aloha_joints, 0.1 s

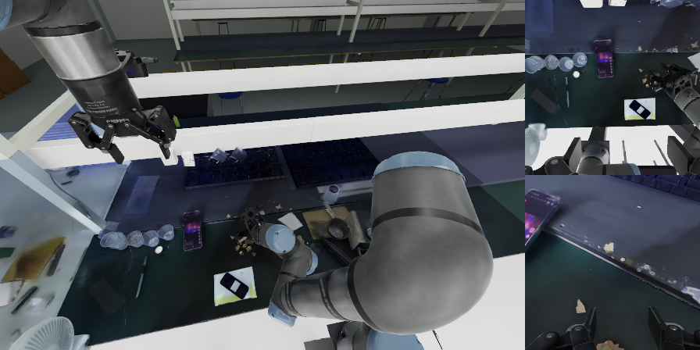R joints -32 -109 -142 17 73 21, 444 10 26, 55 34 -77, 52 -86 0, 57. L joints -88 -84 -61 -125 90 2, 377 190 518, -1 0 -100, -1 -100 0, 88. Camera 54 0 786, 67 -11 -74, -16 -99 0
[-1.530, -1.458, -1.070, -2.190, 1.577, 0.039, 1.00, -0.553, -1.899, -2.471, 0.294, 1.281, 0.371, 0.66]

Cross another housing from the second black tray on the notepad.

[-1.530, -1.458, -1.070, -2.190, 1.577, 0.039, 1.00, -0.828, -1.956, -2.335, 0.237, 1.353, 0.274, 0.66]
